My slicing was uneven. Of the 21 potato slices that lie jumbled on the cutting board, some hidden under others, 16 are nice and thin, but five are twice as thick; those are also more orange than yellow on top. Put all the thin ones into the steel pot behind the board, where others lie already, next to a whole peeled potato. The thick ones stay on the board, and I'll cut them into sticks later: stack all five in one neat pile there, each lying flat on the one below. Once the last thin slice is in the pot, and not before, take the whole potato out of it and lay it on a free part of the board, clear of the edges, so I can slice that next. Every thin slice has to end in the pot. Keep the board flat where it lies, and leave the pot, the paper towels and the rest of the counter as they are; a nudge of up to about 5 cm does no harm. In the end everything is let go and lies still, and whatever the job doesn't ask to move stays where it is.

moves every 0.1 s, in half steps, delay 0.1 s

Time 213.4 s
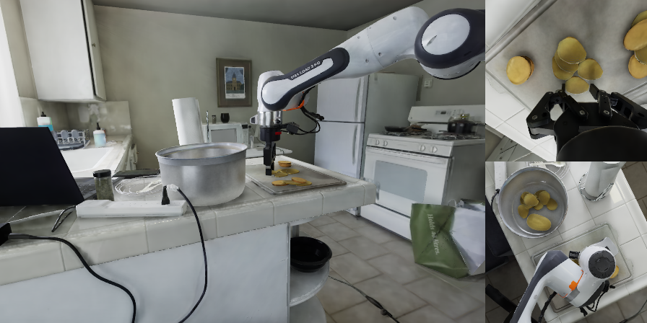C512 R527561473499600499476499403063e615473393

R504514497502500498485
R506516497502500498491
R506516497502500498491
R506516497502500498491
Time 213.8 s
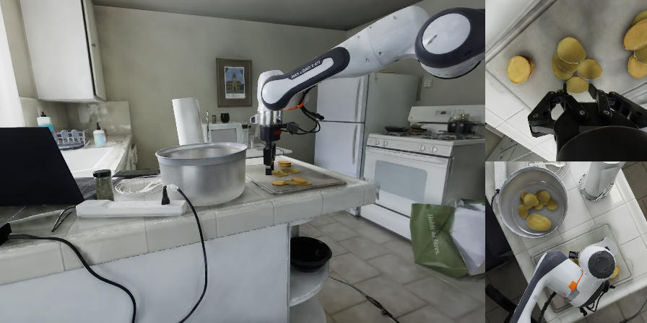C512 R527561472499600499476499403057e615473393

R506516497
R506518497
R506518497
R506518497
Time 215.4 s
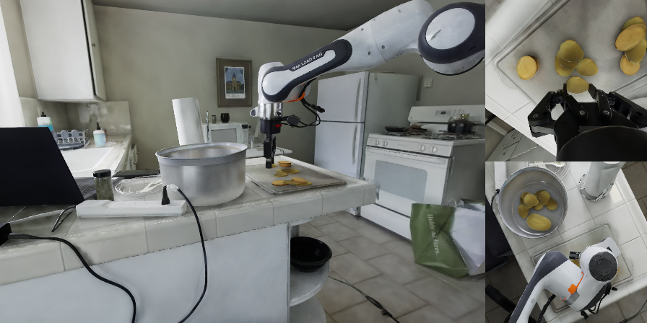C512 R527554473499600500476500403057e616471392

R496488501
R498488500
R498488500
R496490503
R494494503
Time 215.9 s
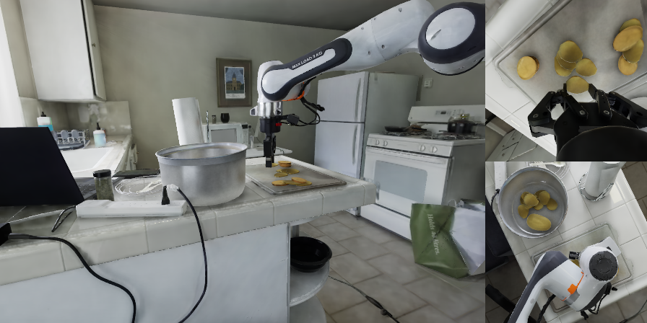C512 R527553472500600500476500403057e616471392

R497500505
R497506505
R499508506
R499506504
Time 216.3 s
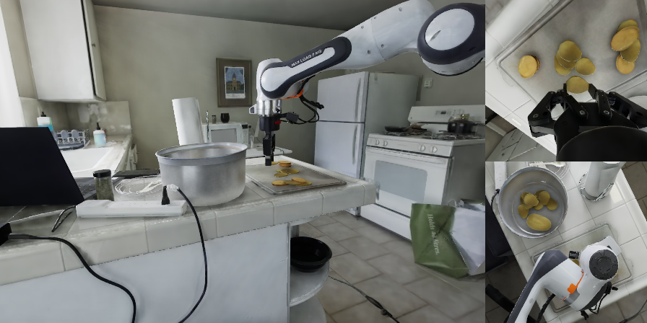C512 R527552472500600500476500403057e615471392

R501502504
R500500502
hold
hold
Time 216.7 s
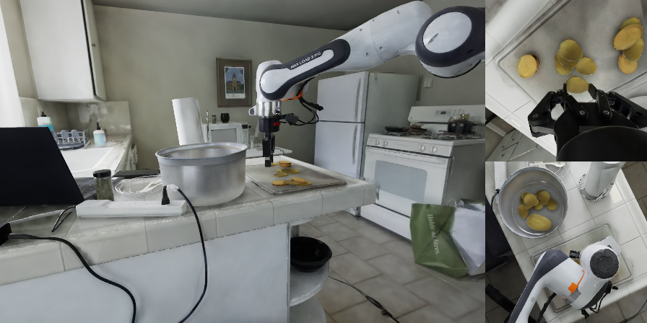C512 R526553473500600500476500403057e615472392

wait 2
R485460484502486502490
R469422470503472506490
R455390456505462509490
R450370447506456511490
R446372439508454511490
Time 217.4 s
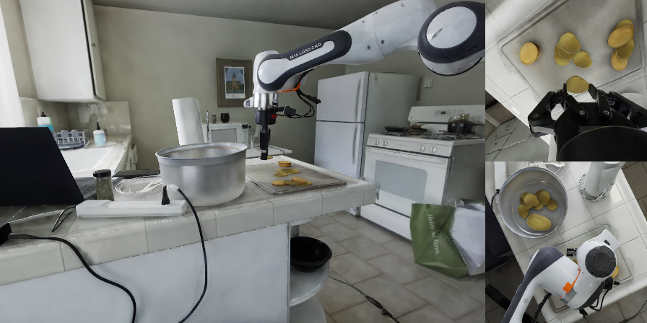C512 R519541469495600502491502400057e615470389

R444382436508454511490
R440412436507458509490
R440436436507462507490
R441456442507466505490
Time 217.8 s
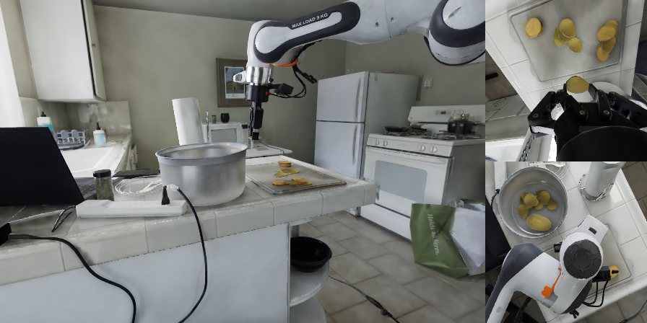C512 R510524459489599505513506401057e614465385

R439472442507468505490
R435482441507468505490
R433488441507468507490
R427494442507468507490
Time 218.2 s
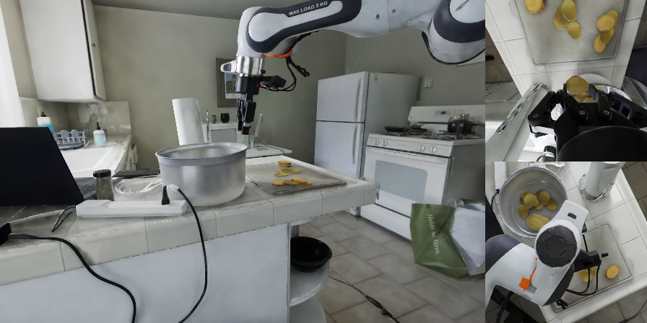C512 R502521451487599506526510404057e612465382

R421500445509468509490
R419504447510468511490
R417516448510468511490
R417524448510468511490
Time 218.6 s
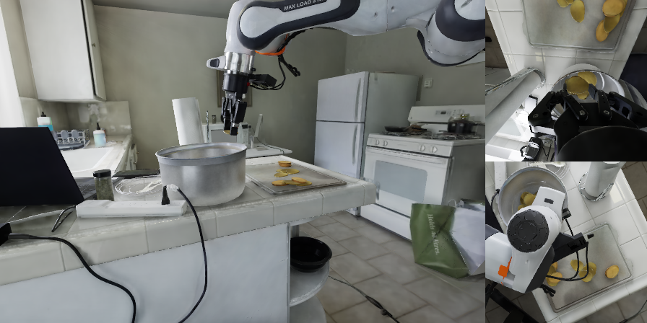C512 R490520440482598508542515411057e608466379

R422528451509468509490
R424540453509468509490
R427550456510468511490
R431556460510470511490
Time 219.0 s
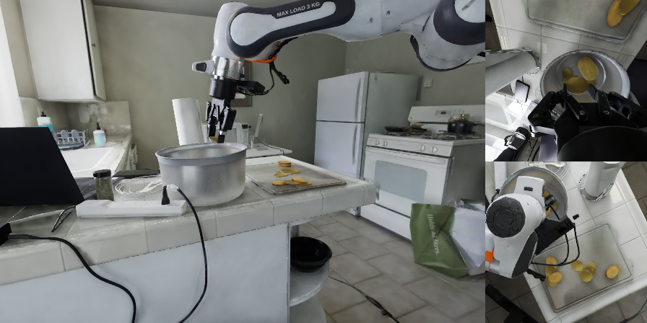C512 R480525432478597510555521419057e605469377

R440568464509472509490
R450578465509476507490
R459578466507480505490
R472558474505486505490
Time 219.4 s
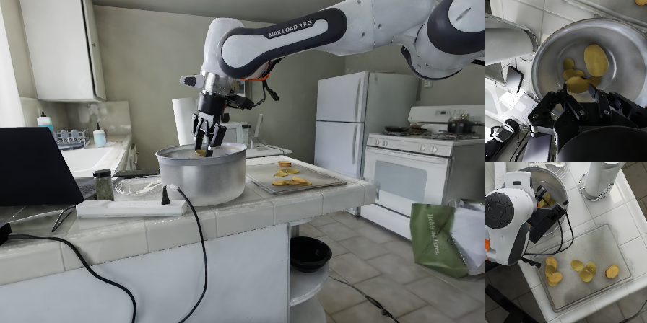C512 R472535428475596512563525426057e602473376

R476548477503490504490
R481540481501494504490
R483536482501494504490
R484534484
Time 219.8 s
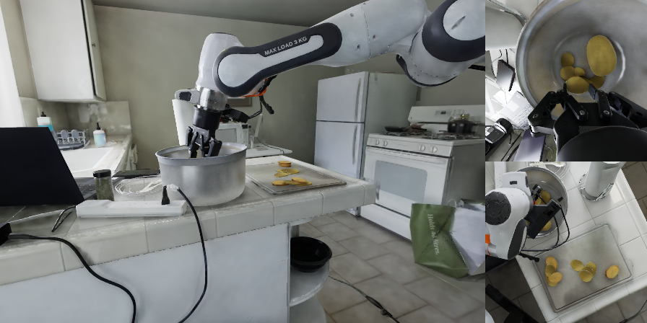C512 R469543425474596512566526429057e599476376

R484530486
R486526488
R488522488
R486520490
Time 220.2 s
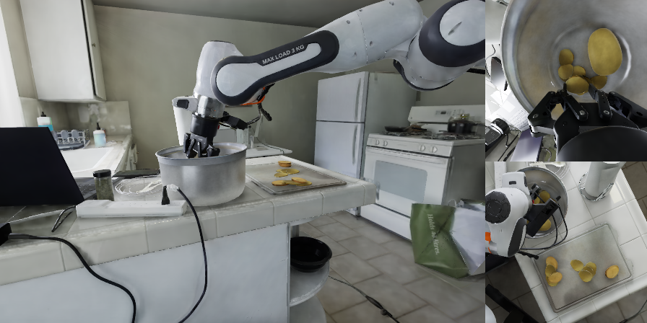C512 R468547423474596511566526430057e598478376

R489516492
R489516492
R487516494
R489512494
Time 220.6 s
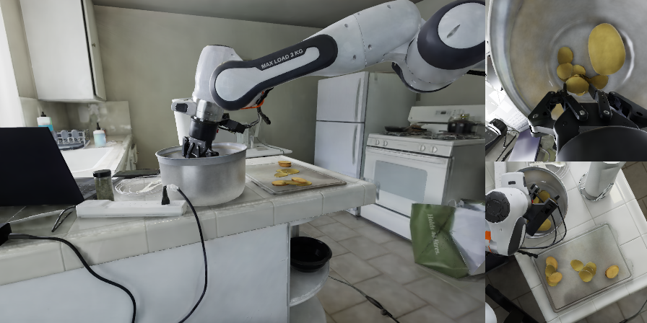C512 R467549422474596511567526430057e598479376

R489508496501500504514
R491504497501502504512
R492502499501502504512
R492502499
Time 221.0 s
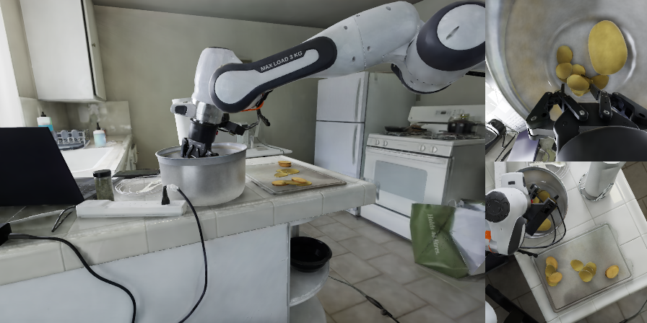C512 R467550422474596511567526431068e598479376

R492502499
R494502499
R496504499
hold
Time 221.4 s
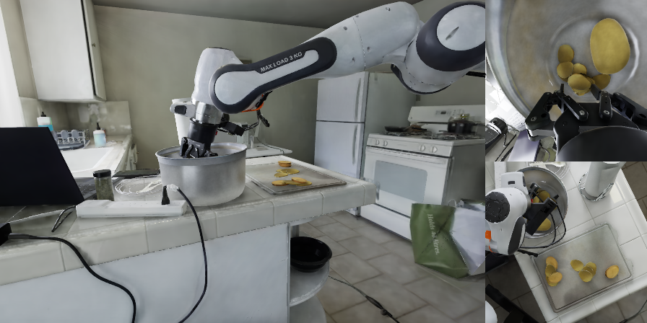C512 R465550422472595511566528431069e597479376

hold
hold
hold
hold
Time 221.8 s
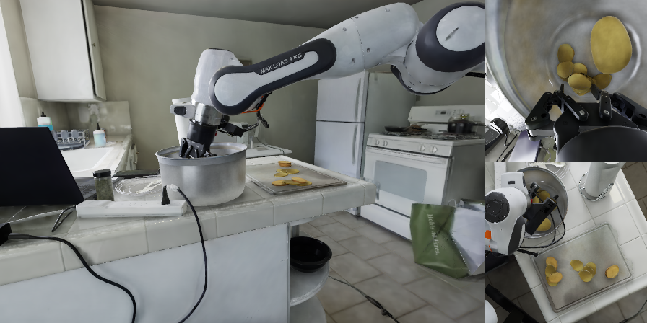C512 R465551422472595512566528430069e598479376

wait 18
R520460511
R538424523
R555392532497500496500
R571376532495498491500
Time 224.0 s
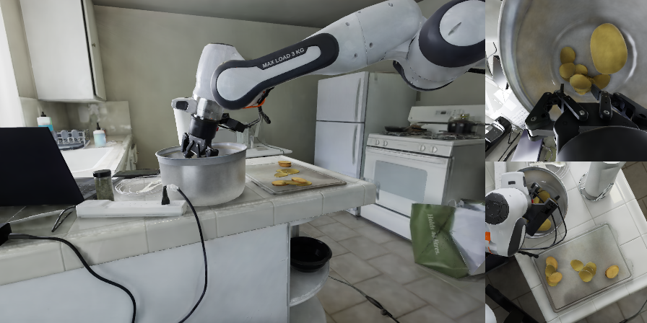C512 R467545424472595513565529430069e599476376

R586382532492496487500
R590396531488494488500
R587428529486492488500
R583456530486492490500
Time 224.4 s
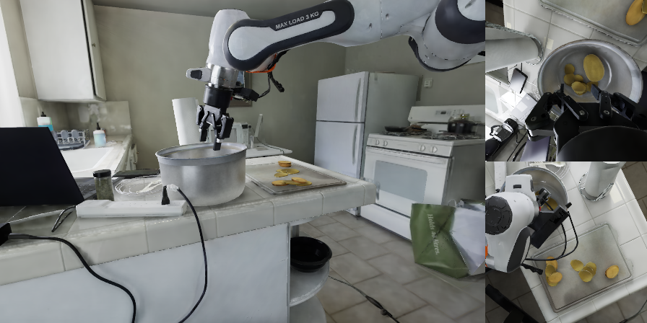C512 R480526433477596515565526428069e606468376

R577476525487492492500
R576490523487492492500
R580496520485490492500
R580498520485490492500
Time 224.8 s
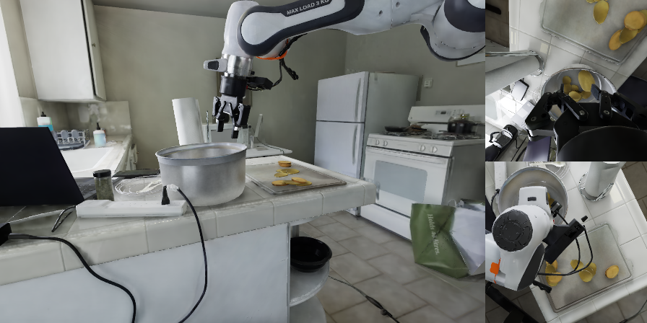C512 R492522441482598513566521428069e612462378

R582500522487492492500
R582504522487492492500
R580506518487492494500
R578516519487492494500
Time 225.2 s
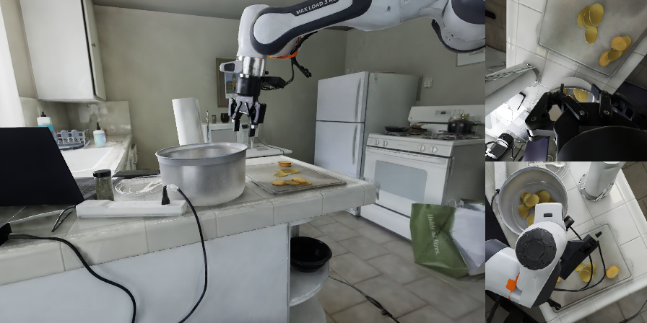C512 R505522448487599511567516427069e617459380

R576524519487492494500
R574530519487492494500
R567542518487492494500
R561550517487492496500
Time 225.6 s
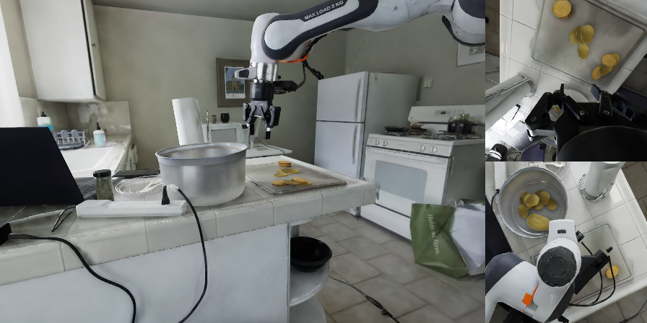C512 R517526454492599508567511427069e622456381

R555554516487492496500
R547560517490492498500
R541564516490492499500
R535564515490494499500
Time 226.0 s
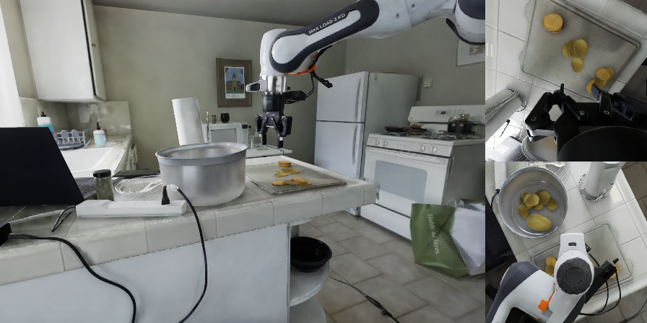C512 R529537460499600505568505427069e625455383

R519546507490494501500
R511540506492494503500
R503534508492492503500
R501534508492492503500
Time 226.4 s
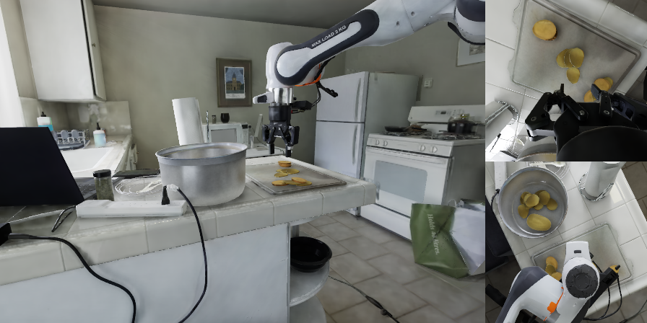C512 R535544461501600503568502426069e626456384

R499532508492492503500
R495530509493492505500
R493526509495494505500
R491522509495494507500
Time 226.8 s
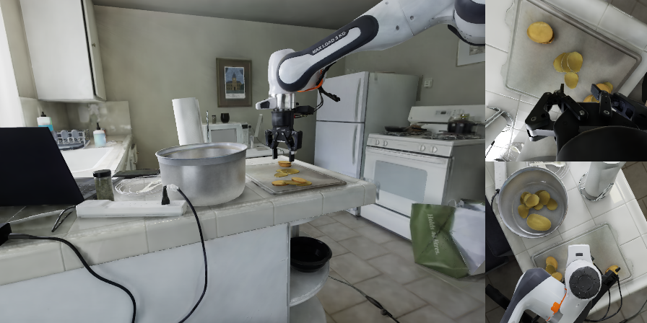C512 R538548462503600502568500427069e627456385

R491520507495494505500
R489516506495492505500
R487516506495492507500
R487518508495492507500
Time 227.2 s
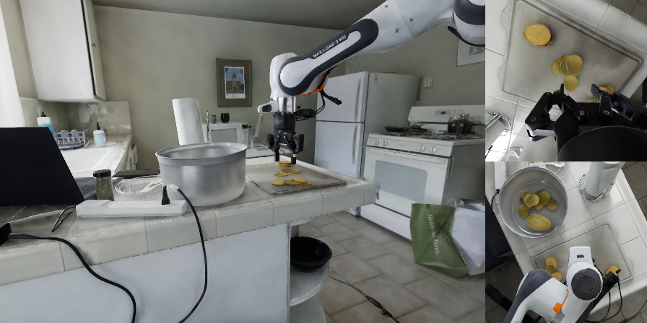C512 R539550463503600502568499427069e627456386

R487514508495494507500
R485510506495494507500
R482506505495494507500
R480506503495492507500
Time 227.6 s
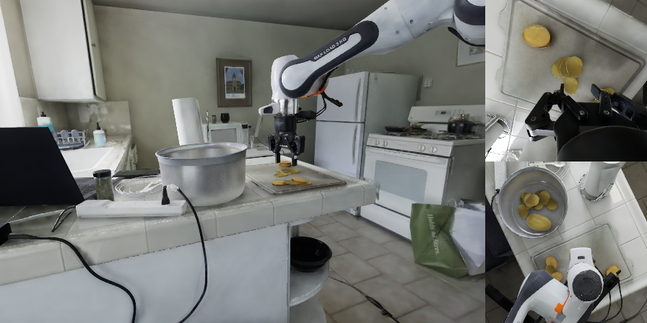C512 R540551464503600502568500426069e627456386

R480506501495492507500
R480504501495492507500
R482504501495496505500
R484502502495498505500
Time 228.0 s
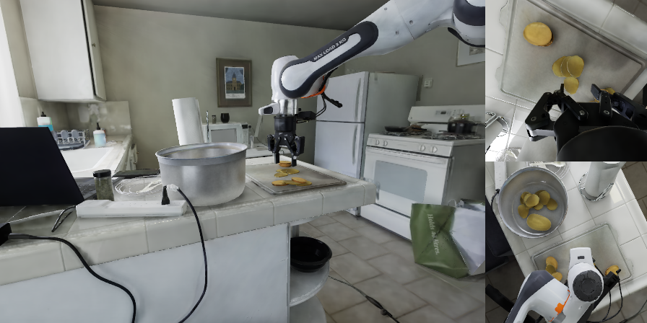C512 R539552464502600502570500428069e627456386

R486500504
R489498506
R492498503
R496498499
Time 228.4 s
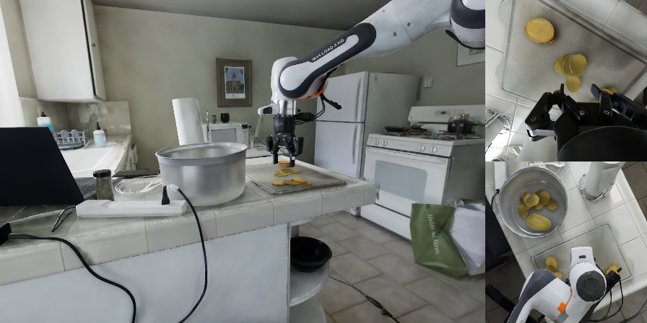C512 R538552464499600500570500429069e626457387

R499498496
R503498495
R505498495
R506498497
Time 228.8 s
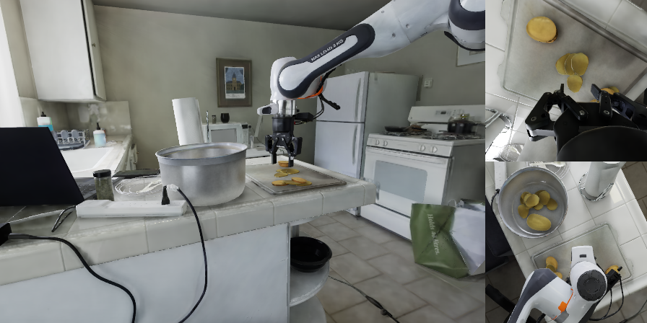C512 R537552464499600500570500429069e626458387

R504498497
R504498497
hold
hold
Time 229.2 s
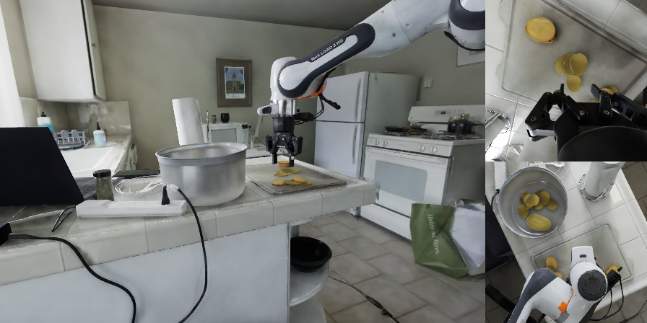C512 R537552464500600499570500429069e626458388

R500514500
R498530502
R496538503
R495544505
R493542509
R492536511
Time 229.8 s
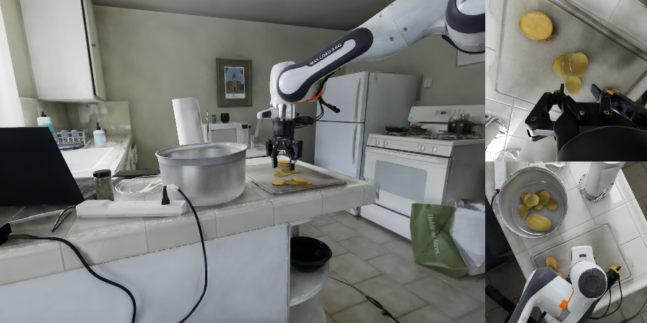C512 R537557464501600498570498429069e625460389

R494528511
R494522511
R496518511506500501500
R496518511506500501500
